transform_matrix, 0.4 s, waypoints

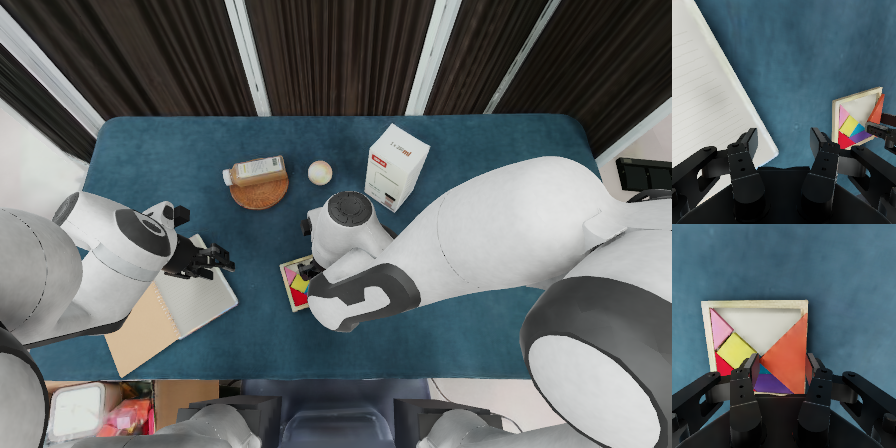R 350 40 33, -5 14 -99, 33 -93 -15, 46. L 342 276 75, -1 -44 -90, 21 -88 43, 54. Camera 123 11 856, 40 0 -92, 2 -100 0
right matrix: 0.943 0.329 -0.048 0.350 0.332 -0.932 0.144 0.040 0.002 -0.152 -0.988 0.033; gripper: 0.046
left matrix: 0.978 0.207 -0.010 0.342 0.182 -0.881 -0.436 0.276 -0.099 0.425 -0.900 0.075; gripper: 0.054

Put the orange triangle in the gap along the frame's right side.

right matrix: 0.938 0.343 -0.053 0.351 0.347 -0.928 0.137 0.040 -0.002 -0.147 -0.989 0.033; gripper: 0.036
left matrix: 0.978 0.208 -0.009 0.342 0.183 -0.880 -0.439 0.276 -0.100 0.428 -0.898 0.075
